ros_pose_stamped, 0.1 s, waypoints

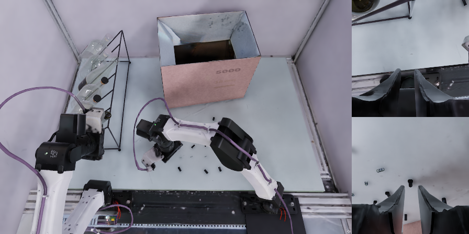R 222 41 26, 8 -7 -99, 71 71 0, 20. L 130 295 205, 55 -7 -83, -13 -99 0, 19. Camera -183 9 954, 51 3 -86, 2 -100 -3
right_pose: {position: {x: 0.2219, y: 0.0413, z: 0.0265}, orientation: {x: 0.381, y: 0.923, z: -0.020, w: 0.049}}
right_gripper: {position: 0.0198}
left_pose: {position: {x: 0.1297, y: 0.2950, z: 0.2051}, orientation: {x: 0.955, y: -0.063, z: 0.288, w: 0.016}}
left_gripper: {position: 0.0194}

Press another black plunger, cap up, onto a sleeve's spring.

right_pose: {position: {x: 0.2210, y: 0.0393, z: 0.0133}, orientation: {x: 0.387, y: 0.921, z: -0.018, w: 0.046}}
right_gripper: {position: 0.0204}
left_pose: {position: {x: 0.1308, y: 0.2949, z: 0.2055}, orientation: {x: 0.954, y: -0.062, z: 0.292, w: 0.017}}
left_gripper: {position: 0.0202}
